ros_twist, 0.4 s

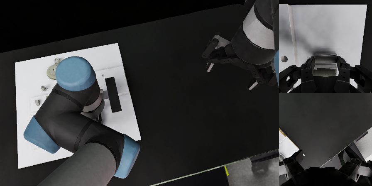R 334 -251 306, 1 1 -100, -67 -74 -2, 85. L 412 67 45, 0 0 -100, -100 2 0, 46. Camera 149 4 760, 40 -11 -91, -26 -96 0

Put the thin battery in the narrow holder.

right_twist: {linear: {x: 0.000, y: 0.000, z: 0.000}, angular: {x: 0.00, y: 0.00, z: 0.00}}
right_gripper: {position: 0.085}
left_twist: {linear: {x: 0.003, y: 0.000, z: -0.009}, angular: {x: 0.00, y: 0.00, z: 0.00}}
left_gripper: {position: 0.006}
